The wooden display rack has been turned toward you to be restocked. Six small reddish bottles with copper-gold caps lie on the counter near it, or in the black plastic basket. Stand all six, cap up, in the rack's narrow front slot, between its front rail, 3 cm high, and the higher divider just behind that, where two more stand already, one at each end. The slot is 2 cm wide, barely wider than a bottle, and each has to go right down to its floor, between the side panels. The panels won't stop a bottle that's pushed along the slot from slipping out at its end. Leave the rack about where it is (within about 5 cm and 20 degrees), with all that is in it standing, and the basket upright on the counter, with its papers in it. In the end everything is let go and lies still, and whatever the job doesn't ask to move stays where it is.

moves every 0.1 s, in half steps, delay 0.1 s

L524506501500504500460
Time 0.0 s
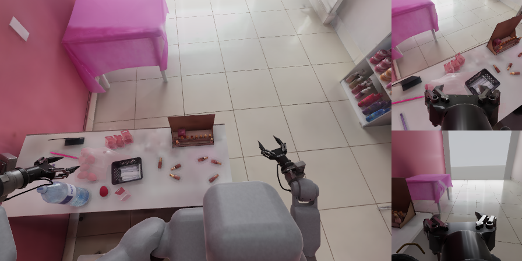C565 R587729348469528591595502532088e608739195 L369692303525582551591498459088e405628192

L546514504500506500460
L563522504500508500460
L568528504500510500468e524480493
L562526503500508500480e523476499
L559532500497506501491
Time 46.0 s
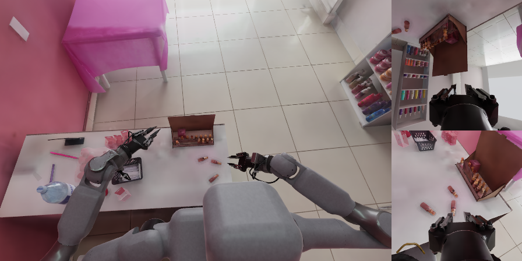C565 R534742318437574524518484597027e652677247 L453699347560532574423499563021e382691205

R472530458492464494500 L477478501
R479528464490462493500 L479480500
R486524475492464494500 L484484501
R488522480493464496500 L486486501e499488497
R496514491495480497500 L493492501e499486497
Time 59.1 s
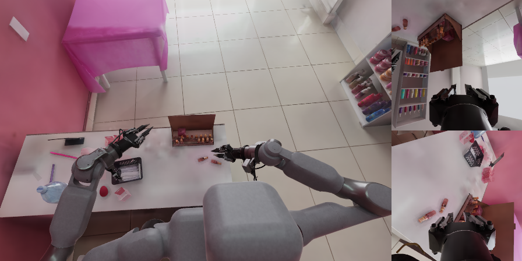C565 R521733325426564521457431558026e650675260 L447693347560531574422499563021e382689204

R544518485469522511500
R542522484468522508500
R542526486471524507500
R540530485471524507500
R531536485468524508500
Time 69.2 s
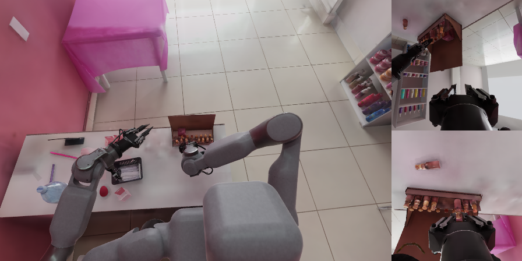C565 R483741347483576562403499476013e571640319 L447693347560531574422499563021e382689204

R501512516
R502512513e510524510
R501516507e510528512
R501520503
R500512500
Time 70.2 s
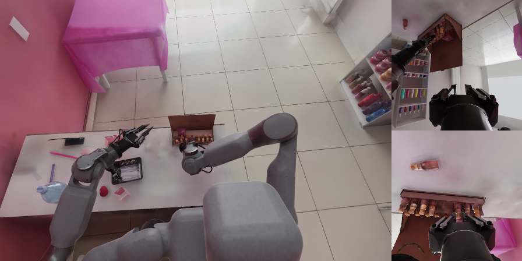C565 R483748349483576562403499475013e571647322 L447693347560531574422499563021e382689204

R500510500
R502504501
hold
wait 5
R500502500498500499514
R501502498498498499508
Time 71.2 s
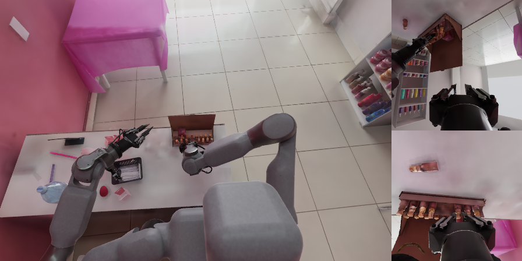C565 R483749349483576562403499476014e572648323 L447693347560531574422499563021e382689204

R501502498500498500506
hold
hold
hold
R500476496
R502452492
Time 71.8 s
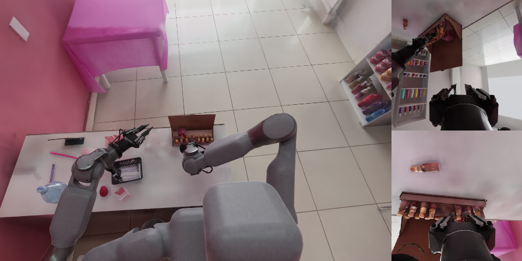C565 R483747348483577562403499475021e575647321 L447693347560531574422499563021e382689204

R506426492493510510500
R510418490483518520500
R512412495481520524505
R514414494480522521505e561468471
R515416492481522519500e552462466
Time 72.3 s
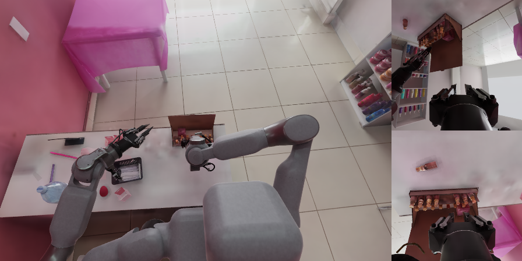C565 R486729345480584551402482491025e587643318 L447693347560531574422499563021e382689204

R514410499483522520500
R522414496480524521500
R525414495480524521500
R528418494481524519500e550466456
R531420494481524519500e550460449
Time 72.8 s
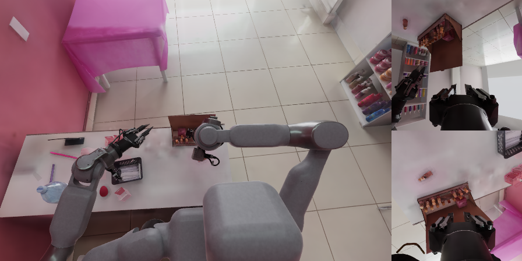C565 R492706341474589538408465519025e603638308 L447693347560531574422499563021e382689204

R546426495481524519500
R556436489479524518500
R559474484479524518500e568506452
R558510481480522517500e568514452
R544522485486514509500
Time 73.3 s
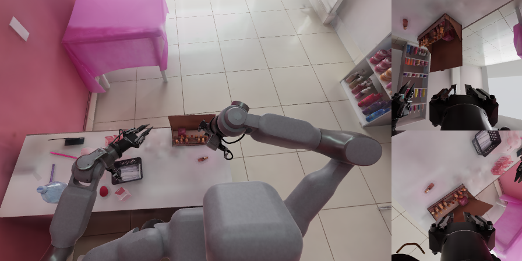C565 R506699337466590527421457544025e617638298 L447693347560531574422499563021e382689204

R530534486486512509500
R528554485480516512500
R524550488482514509500e531524485
R517552489484514509500e526522485
R519560490482516513500
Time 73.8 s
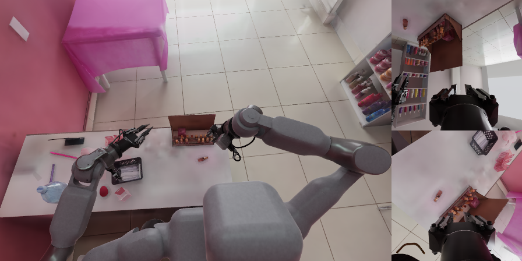C565 R511708335460590519431457558025e626645294 L447693347560531574422499563021e382689204

R519554490482514509500
R513554489482514509500
R509562491480516512500
R514556491482512509500
R509554491481512510500
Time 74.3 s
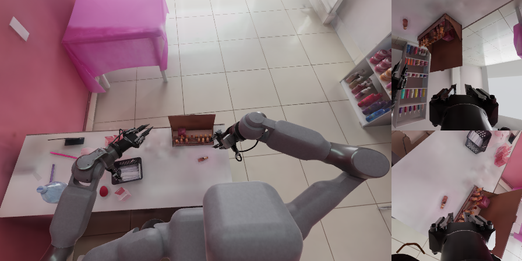C565 R514723333454588510443462573025e632654292 L447693347560531574422499563021e382689204

R505562491477514513500
R509556491480512508500
R505550496479512509500
R500558496475516514500
R505562496468518513500
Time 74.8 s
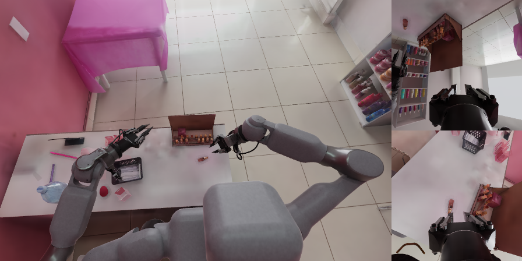C565 R515737331445583498456473586025e635662291 L447693347560531574422499563021e382689204

R503552495468516513500
R499540502468516513500
R500536500468516510500
R501522503481510506500
R502518501486506504500
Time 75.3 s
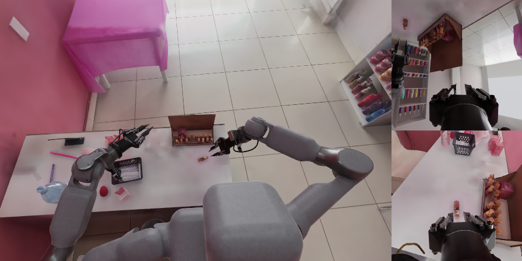C565 R514746330436575485469493595025e635670293 L447693347560531574422499563021e382689204

R497516501484506505500
R500516500487504502500
R500514500
R498512499
R500510500
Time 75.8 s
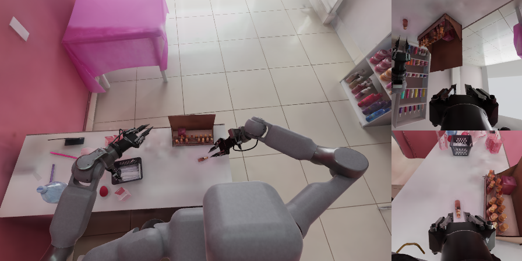C565 R513749330434572481472499596025e634672294 L447693347560531574422499563021e382689204

R499510502
R497512501
R497514501
R497514501
R499508502
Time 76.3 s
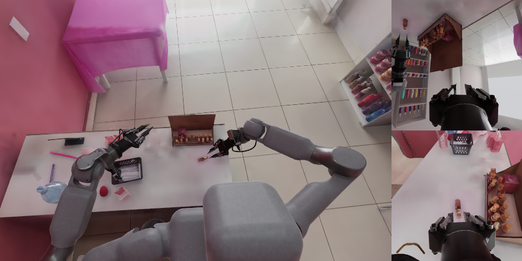C565 R513752330434572481472499596025e633673295 L447693347560531574422499563021e382689204

R500504500
hold
hold
R496510500500498500500
R488520501500494500500
R489526499
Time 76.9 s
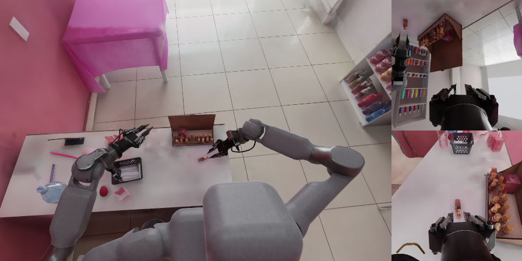C565 R511754329434572479470499595025e632673296 L447693347560531574422499563021e382689204

R491526500
R492522498
R492518498
R497510501500500500475
R500504500500500500475
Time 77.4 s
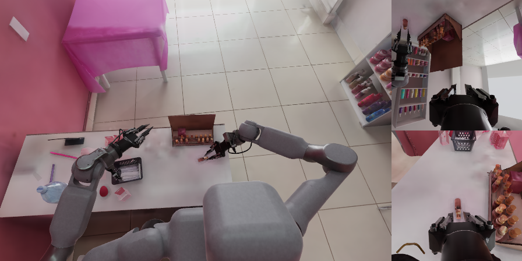C565 R509758329434572479469500595016e630675299 L447693347560531574422499563021e382689204

R502502501500502500484
R502502501500502500487
R503500499501500498487
R501500498501500498487
R506488501
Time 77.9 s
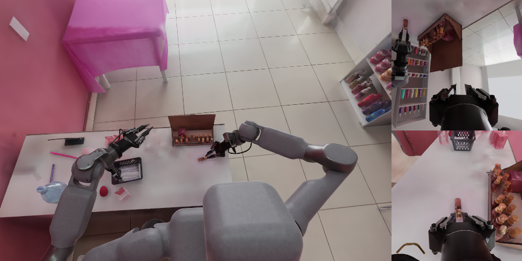C565 R509758329434573480470499595014e631674298 L447693347560531574422499563021e382689204

R513476505
R512464507
R506460506
R501472503
R499488502
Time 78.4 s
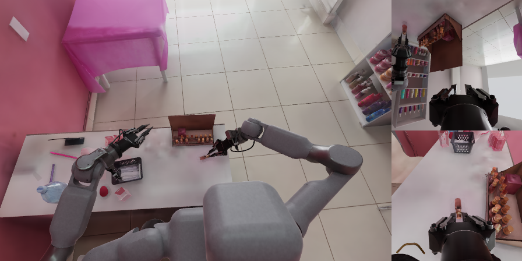C565 R511752330435573480470499595014e632673297 L447693347560531574422499563021e382689204

R498496499
R498496499
R498496499
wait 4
R500488500510494503490
R499478502520490504490
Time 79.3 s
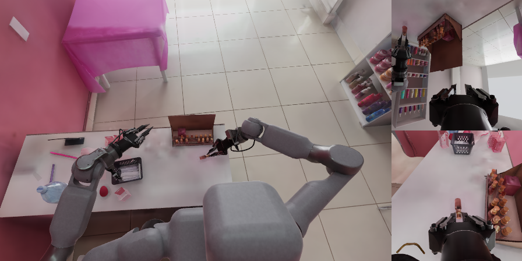C565 R512750330434573482467494594014e633672295 L447693347560531574422499563021e382689204

R495472502530488507490
R491472500535484507490
R489472499534484504490
R486472501536484505490
R485474503537484504490
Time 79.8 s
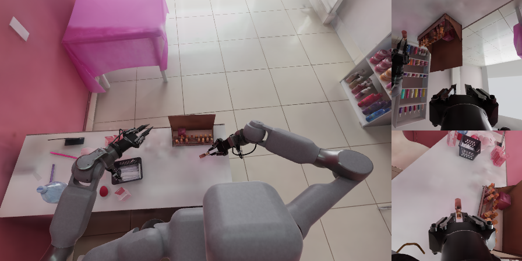C565 R510744331433574495457467584014e636670291 L447693347560531574422499563021e382689204

R484476501536484501490
R478476502537484499490
R478480502535484498490
R478482504534484495490
R477482506535484494490
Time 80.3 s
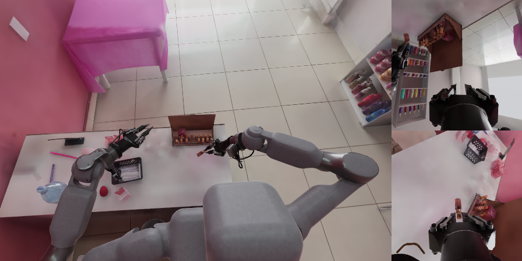C565 R505739332435575512444442560014e636667291 L447693347560531574422499563021e382689204

R475484505535484494490
R475486505536486492490
R475490505533486488490
R473494504533486486490
R475496509533486484490
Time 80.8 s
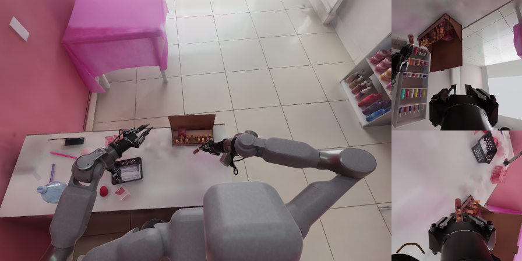C565 R500736335439575527434434535014e631662296 L447693347560531574422499563021e382689204

R476498507532486483490
R477500508529486479490
R478502511529486479490
R480504517530488477490
R483508516527490476490e428450537
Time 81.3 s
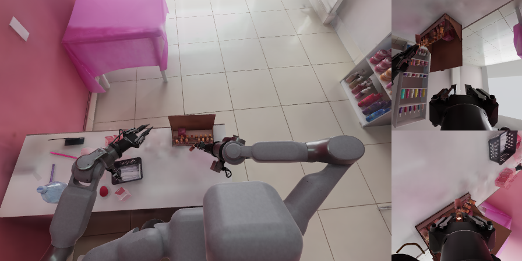C565 R494736338451575543418443506014e616652306 L447693347560531574422499563021e382689204

R483508516526488473490
R488510523526488473490
R490510524526490473490
R495512522524492472490
R495506513514494482490
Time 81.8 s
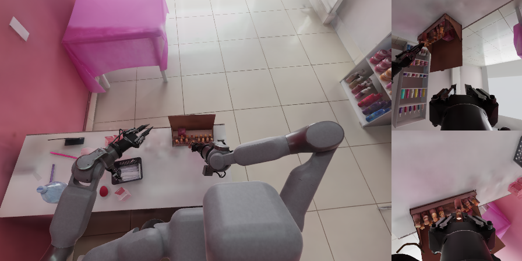C565 R491739342464575555407465487014e598642313 L447693347560531574422499563021e382689204

R500506513514494482490
R501508516519492474490
R497506510512494482490
R498502512513494480490e458500511
R503506515518494471490e438500515
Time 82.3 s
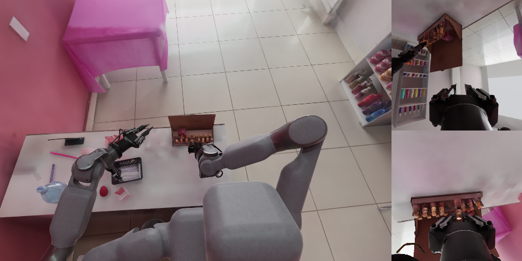C565 R491740345474573563404483480014e585636315 L447693347560531574422499563021e382689204

R494510508516492474490
R496508512513494480490
R502504510507496488490e478508507
R499500506e501514507
hold
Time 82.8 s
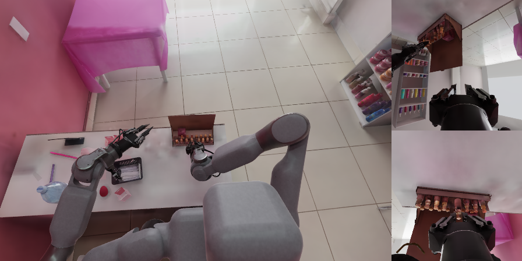C565 R491741346482571568403500474014e575636317 L447693347560531574422499563021e382689204

hold
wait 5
R500504509
R498508517
R498512517
R500512513e513532514
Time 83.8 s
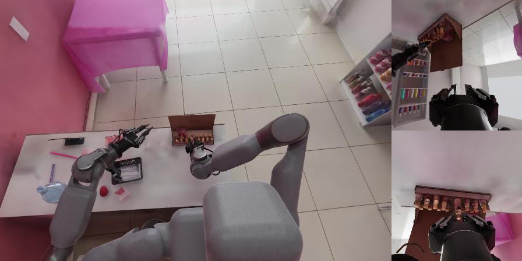C565 R490743349482571568403500474014e575639318 L447693347560531574422499563021e382689204

R501516507e514538516
R501520503
R501512503
R502512501
R502514501e506524510
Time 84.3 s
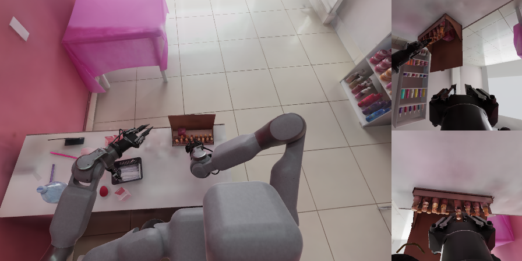C565 R490746350481571568404500474014e576644320 L447693347560531574422499563021e382689204

R502514501e508528511
R503514499
R500514500
R502512501
R502506501
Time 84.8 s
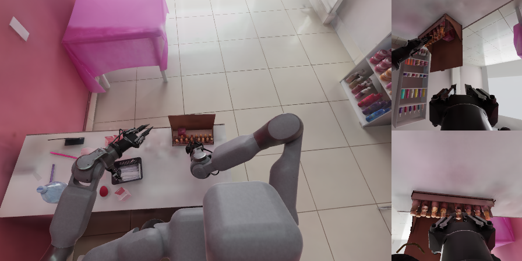C565 R490749350482571568403500474014e577648322 L447693347560531574422499563021e382689204

Re505512503
Re505512503
R503504499
hold
hold
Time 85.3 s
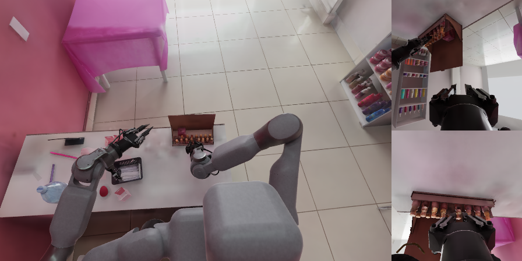C565 R490749350481571568403500474014e577649322 L447693347560531574422499563021e382689204

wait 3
R501502498500500500514
R501502498500500500508
R501502498500500500505
R497496501
R497496501
R498496499
R497480496
R500466496
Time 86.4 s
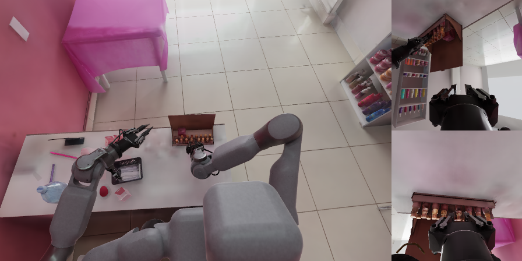C565 R490749350482571568403500474021e578648322 L447693347560531574422499563021e382689204

R502450488
R506444480
R503436477500500500514
R504432475500500500514
R502440479502498501510e507442470
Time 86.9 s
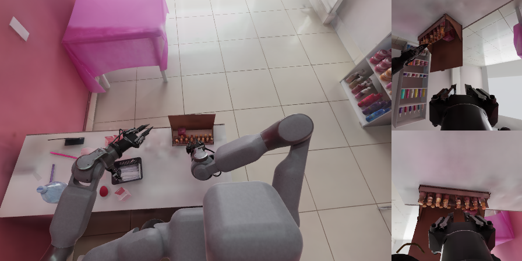C565 R492733344482571568403499475033e581640318 L447693347560531574422499563021e382689204

R503454481e501440469
R502474492
R499492497
hold
hold
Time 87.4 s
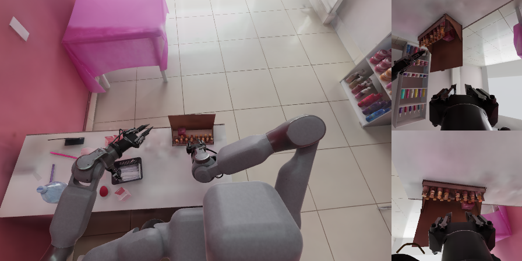C565 R492728343482571568403500474034e582634314 L447693347560531574422499563021e382689204

hold
hold
hold
hold
hold
